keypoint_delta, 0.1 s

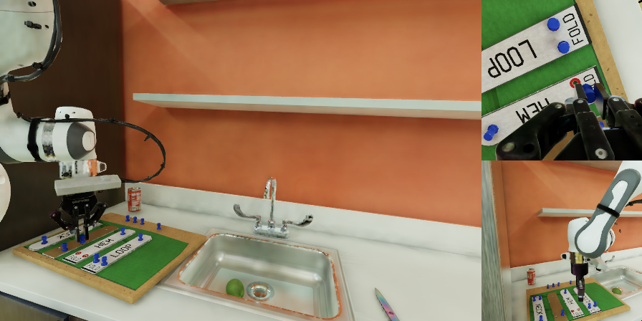R -424 330 609, 2 100 -3, -70 0 -72, 12. Camera 532, 1 16 99, 100 -5 0

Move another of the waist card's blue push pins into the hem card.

R504513501484501501501501518
